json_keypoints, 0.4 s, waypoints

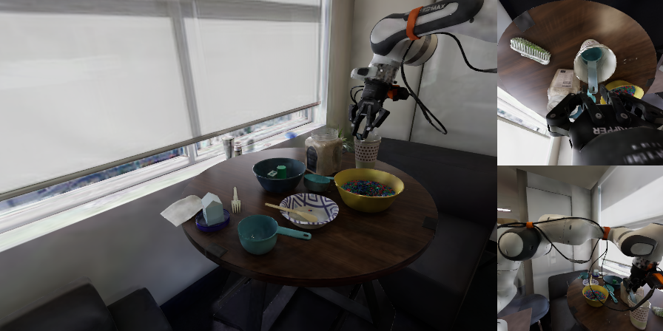R 644 -210 144, 11 36 -93, -97 25 -2, 39. Camera 296 627 406, 68 -62 -39, -70 -71 -7
{"arm": {"points": [631.0, -252.9, 254.9, 672.8, -216.8, 144.3, 615.9, -202.2, 143.2]}}

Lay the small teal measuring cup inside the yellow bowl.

{"arm": {"points": [630.8, -255.4, 252.7, 671.7, -220.1, 141.7, 615.4, -205.6, 140.8]}}
